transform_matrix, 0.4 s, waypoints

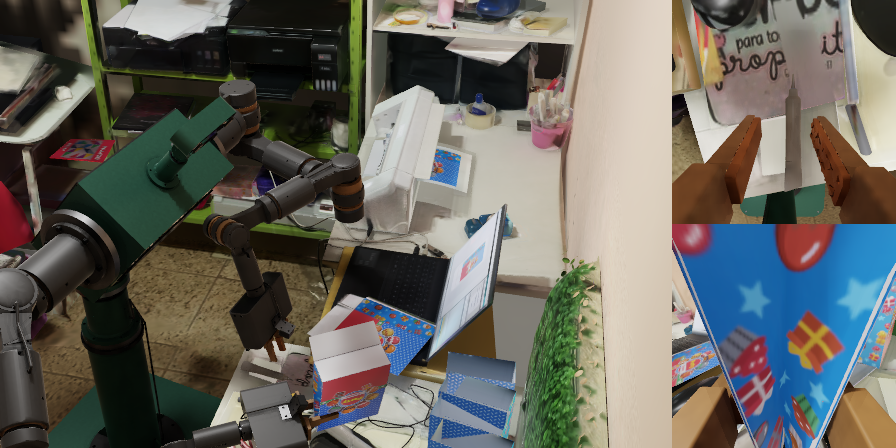R 641 -168 140, 73 68 1, 67 -72 -18, 23. L 456 -23 84, 27 0 -96, -2 -100 -1, 26. Base. Camera 1088 -1112 1283, -34 74 -58, 91 42 0
right matrix: 0.119 0.675 0.729 0.641 -0.135 -0.716 0.685 -0.168 0.984 -0.180 0.006 0.140; gripper: 0.023
left matrix: 0.963 -0.022 0.267 0.456 -0.024 -1.000 0.003 -0.023 0.267 -0.010 -0.964 0.084; gripper: 0.026
base: 0.000 0.000 0.000

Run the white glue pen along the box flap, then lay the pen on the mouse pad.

right gripper: 0.000
left matrix: 0.956 0.009 0.295 0.442 0.008 -1.000 0.004 -0.029 0.295 -0.002 -0.956 0.064; gripper: 0.027
